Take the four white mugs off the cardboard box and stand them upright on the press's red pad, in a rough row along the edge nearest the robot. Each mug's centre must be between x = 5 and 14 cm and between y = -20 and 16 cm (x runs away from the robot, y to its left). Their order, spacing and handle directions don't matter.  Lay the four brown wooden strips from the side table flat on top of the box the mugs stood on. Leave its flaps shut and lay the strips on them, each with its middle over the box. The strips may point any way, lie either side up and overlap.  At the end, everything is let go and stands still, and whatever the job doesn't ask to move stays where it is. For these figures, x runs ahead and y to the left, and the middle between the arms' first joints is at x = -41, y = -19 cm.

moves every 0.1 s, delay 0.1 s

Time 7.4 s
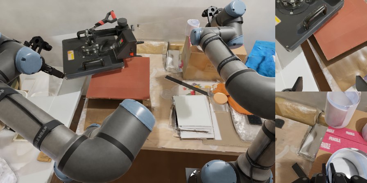C551 R592653479486583553596498529009 L404649397528587540582500443088

R423486462501499500491 L464535480504549497500
R412497456500498500491 L465537480503549497500
R407504453500495500491 L467538481503549496500
R404509451500492500491 L469540481502549496500
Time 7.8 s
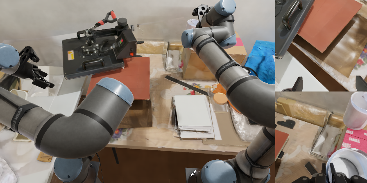C551 R573650470485583553595497530009 L396658392544586527552500415088

R403515450500489500491 L471541481502549496500
R403520450499486501491 L472543482501549496500
R402523451499484500491 L475544482501549496500
R402525452499483500491 L476545483500549496500
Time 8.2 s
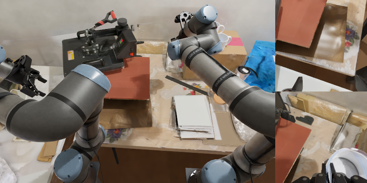C551 R550654459480584551592498539009 L388668388554584507514500401088

R401527455499482500491 L478547484500549496500
R401527456499482500491 L479548484500549496500
R400528459499481500491 L480550485499549497500
R399528460499481500491 L482551485499549497500
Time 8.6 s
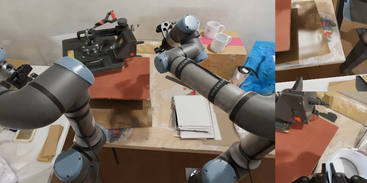C551 R525661449473584546585498553009 L383679384555582485473500404088

R397529463499481500491 L484552486499549497500
R396530465499481500491 L486553487498549497500
R396530467499481500491 L488555487498549497500
R395530469499481500491 L489556488497550497500
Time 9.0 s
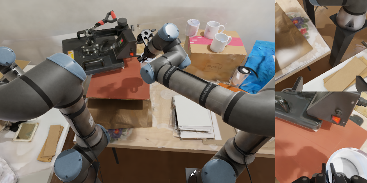C551 R501668441466585541575499566009 L379692380546581463437500422088

R394529472499481500491 L490557488497550497500
R393528473499481499491 L491558489497550498500
R393528474499481499491 L492558489497549498500
R393529475499481499491 L492558489497549498500
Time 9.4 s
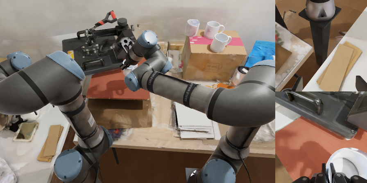C551 R475675435461586534564499577009 L377706378528579445411500455088

R393529475499481499491 L493555490496546499500
R393529475499481500491 L493551491496543499500
R395531476499482500491 L495541493497534500500
R398534476499483500491 L496532495498526500500
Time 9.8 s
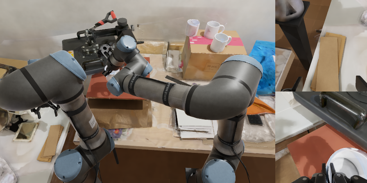C551 R450682429457586526551500586009 L375719375506577437400500491088

R416541481499487500491 L498520496499517500500
R433547484499490500491 L499512498499510500500
R455544490500494500491 L499507499499506500500
R472538494500497500491 L500504499
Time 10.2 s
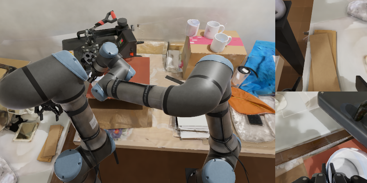C551 R431693425454587520541500591009 L375723375497577436400500505088

R484526497 L500502499
R492515498
R496508499
R498504500
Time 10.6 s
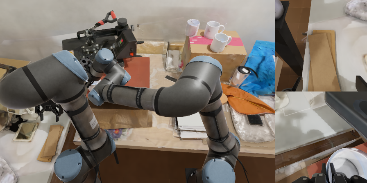C551 R427698425454586520540500592009 L375724374496576436400500506088

R499503500
R499503500
R499503499
R499503499
R499503499500500500520
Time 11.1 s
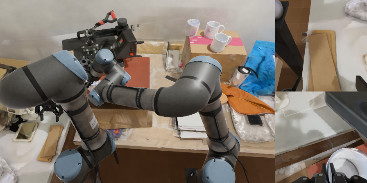C551 R427698425454586520540500592009 L375724374496576435400500507088

R499503499500500500520
R500494499500500500520
R500486499500500499520
R504469500500500499512
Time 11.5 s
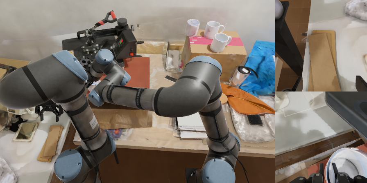C551 R427698425454587520540500592029 L375724374496576436400500506088

R507452502500501500500
R527451507500504501500
R548457512501508501500
R570464517501511501500
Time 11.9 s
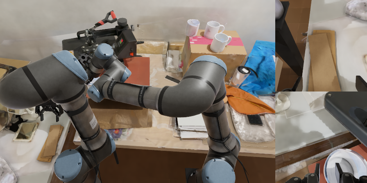C551 R430688425454587520541500591029 L375724374496576435400500506088

R587472520501514501500
R598476522501515501500
R603477523501516501500
R606478524501517501500
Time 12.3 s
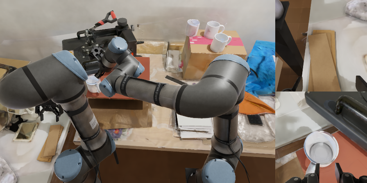C551 R452681430456586526551500586029 L375724374496576436400500506088

R607479524501517501500
R608479524501517501500
R608478524501517501500
R608478525501517501504
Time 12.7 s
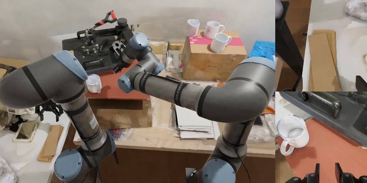C551 R477676435460586532563500578029 L375724374496576436400500506088

R608477525501517501500
R607476527501517501505
R606475528501517500505
R606474529501517500500
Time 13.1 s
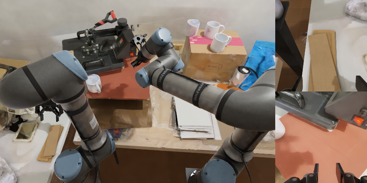C551 R504671441464585539573500568033 L375724374496576436400500506088

R605473530501517500500
R605472531501517500500
R604471532501517501500
R603469533501517501500
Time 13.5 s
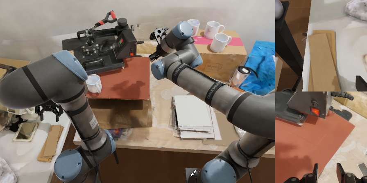C551 R529665448470585544582499557033 L375724374496576436400500506088

R603468534501517501500
R602467535502517501500
R602466536502517500500
R602468536502517500500
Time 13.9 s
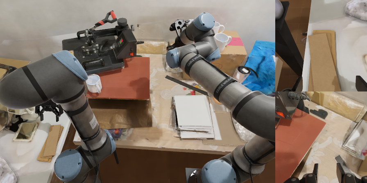C551 R551658455475584548588499547033 L375724374496576436400500506088

R603471537501517500500
R604475537501517500500
R605479538501517500500
R605485538501517500500
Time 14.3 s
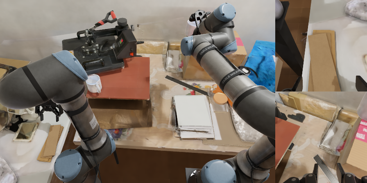C551 R579650464483584552595499532033 L375724374496576436400500506088

R606490538501517500500
R599496535501516500500
R592500533501515500500
R574503526501512500500
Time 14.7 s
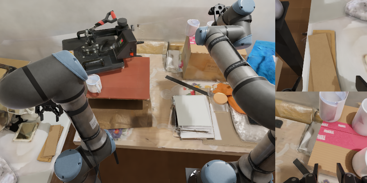C551 R604648472491583554598499519033 L375724374496576436400500506088

R557504520501509500500
R537503513501506500500
R522501509501503500500
R511500505
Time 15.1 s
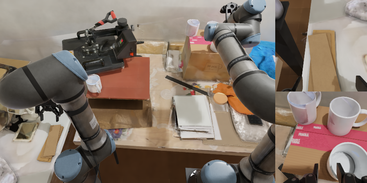C551 R617649476495583555599498512033 L375724374496576436400500506088

R505500503
R502500502
hold
hold
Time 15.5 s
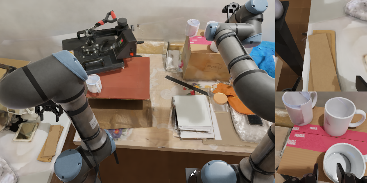C551 R618649477495583556599498511033 L375724374496576436400500506088

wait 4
R499503502
R499506505
R498509507
R497511508499501501500
R497512509
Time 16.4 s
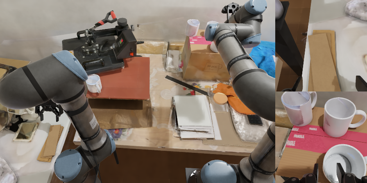C551 R618650478495583556599499511033 L375724374496576436400500506088

R498513508
R498514508
R498514508
R498515508
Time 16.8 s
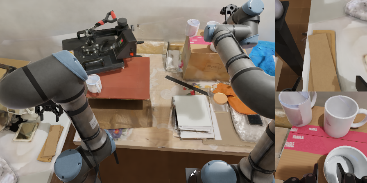C551 R618653480495583556599499510033 L375724374496576436400500506088

R498516507
R499516507
R499515506
R499512504
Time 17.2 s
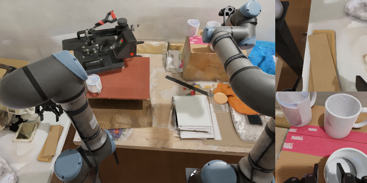C551 R617657482495583556599499510033 L375724374496576436400500506088

R499508503
R500505501
R500504500
R500503500
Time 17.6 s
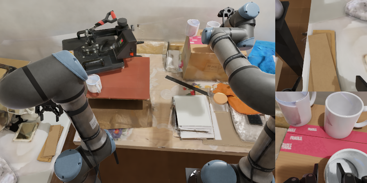C551 R617658483495583556599499510033 L375724374496576436400500506088

R500502499
hold
hold
hold
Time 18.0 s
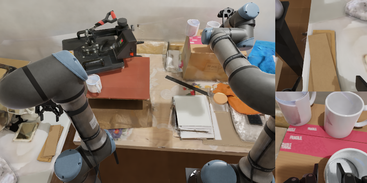C551 R617659483495583555599499510033 L375724374496576436400500506088

hold
hold
hold
R500499500500500500466
R500498500500500500466
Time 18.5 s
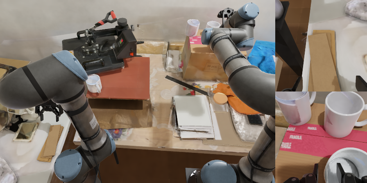C551 R617659483495583555599499510033 L375724374496576436400500506088

R500498500501500500466
R500498500
R500488500501500500478
R500480500500500500491
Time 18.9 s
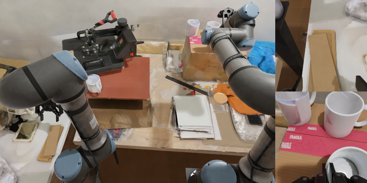C551 R617659483495583555599499510009 L375724374496576436400500506088

R488470495500497500491
R477462491500495500491
R452469481500489500491
R431478472499485500491
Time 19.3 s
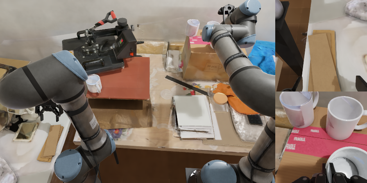C551 R614652481493583555599499513009 L375724374496576436400500506088

R413487465499481500491
R402495459499479500491
R395500457499478500491
R393504455499477500491
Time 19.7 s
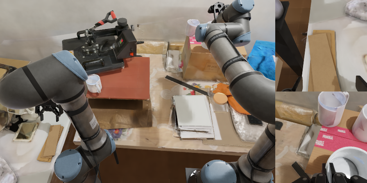C551 R592649474485584553596499528009 L375724374496576436400500506088

R392510455499477499491
R392514455499476499491
R393521455499476499491
R394526455499476499491
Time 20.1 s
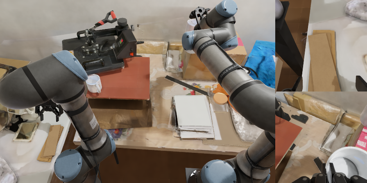C551 R566651464476584548588499547009 L375724374496576436400500506088

R394530455499477500491
R395533455499477500491
R395535455499477500491
R396536456499477499491
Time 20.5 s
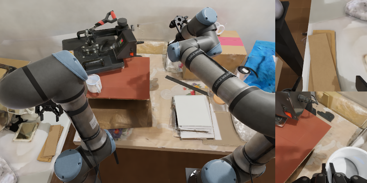C551 R540658454467585542578499563009 L375724374496576436400500506088

R396536456499476499491
R396536456499476499491
R396538456499476499491
R395538456499476499491
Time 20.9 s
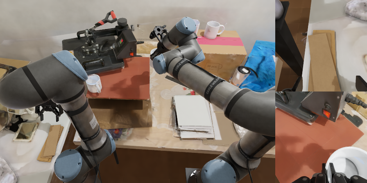C551 R515667444460585534564499577009 L375724374496576436400500506088

R395538455499477499491
R395538455499477499491
R396538455499477499491
R396538455499477499491
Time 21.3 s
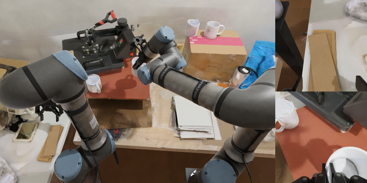C551 R489676434455586525548499588009 L375724374496576436400500506088

R398538457499477499491
R399540458499478499491
R415547465499482499491
R431553471500487499491
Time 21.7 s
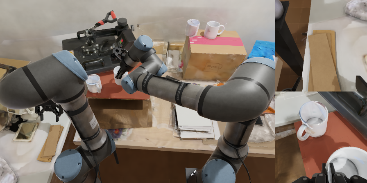C551 R465685424452586516530500595009 L375724374496576436400500506088

R453549480500492499491
R471543488500495500491
R484530493
R493520497
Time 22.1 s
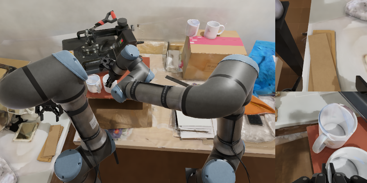C551 R454696420451586512524499597009 L375724374496576436400500506088

R497512498
R498507499
R499504499
R499503500
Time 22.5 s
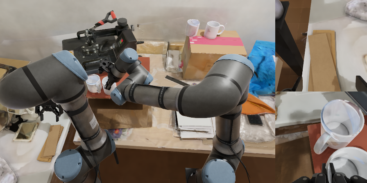C551 R453698420451586512523499597009 L375724374496576436400500506088

R500503499
R500503499
R501503499
R501503499500500499520
R501503499499500499520
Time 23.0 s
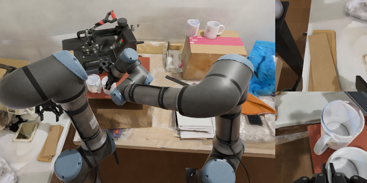C551 R453698420451586512523499597009 L375724374496576436400500506088

R501493500499500499520
R501483500499500499520
R505465502500501500513
R510449505500502500500
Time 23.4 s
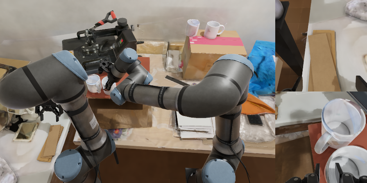C551 R453697420452587511523500597029 L375724374496576436400500506088

R533449514500507500500
R555454522500511499500
R576461530500515499500
R591467536499517499500
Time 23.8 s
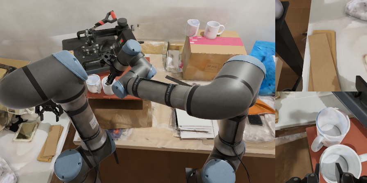C551 R461685423452587514529500596029 L375724374496576436400500506088

R600471539499519499500
R605472542499520499500
R605471546499521499500
R605471549499521499500
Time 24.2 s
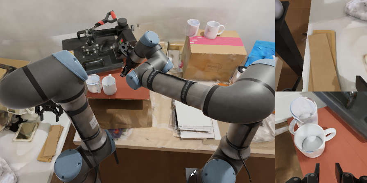C551 R485678432456587521543500590029 L375724374496576436400500506088

R602469554499521499500
R600468558499521499500
R596465563499521499505
R593464566498521499505
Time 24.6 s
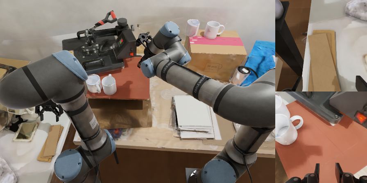C551 R510671445461588527558501581029 L375724374496576436400500506088

R589463571498521499505
R586463575498521499505
R583462578498521499500
R581461581498521499500
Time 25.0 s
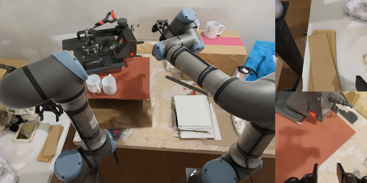C551 R531662462467589532571502570034 L375724374496576436400500506088

R579462582498521499500
R578462584499521499500
R578467585499521500500
R578471586499521500500
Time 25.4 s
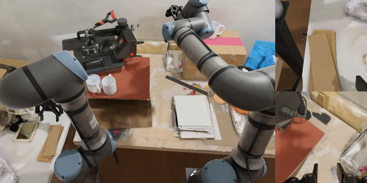C551 R550653481473589536582502557034 L375724374496576436400500506088

R579479586498521500500
R580485587498521500500
R576492582498520500500
R572498577498519500500
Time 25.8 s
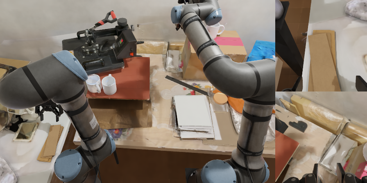C551 R569648502479590539591503541034 L375724374496576436400500506088

R558501561499515500500
R546503547499512500500
R531503530499508500500
R519502518500505500500
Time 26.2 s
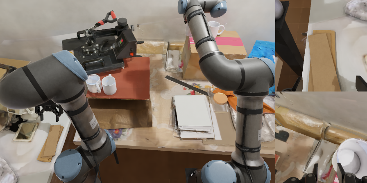C551 R582648516484590540595503530034 L375724374496576436400500506088

R511501509
R506501504
R503500502
R502500501
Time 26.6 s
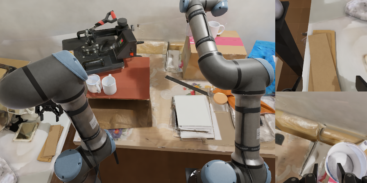C551 R585649518485590541596503528034 L375724374496576436400500506088

hold
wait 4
R500503501
R499507503
R499511505501500499500
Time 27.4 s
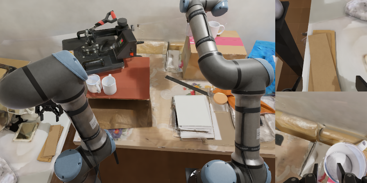C551 R585649519485590541596503528034 L375724374496576436400500506088

R499514505
R498515506
R497516506
R497515507
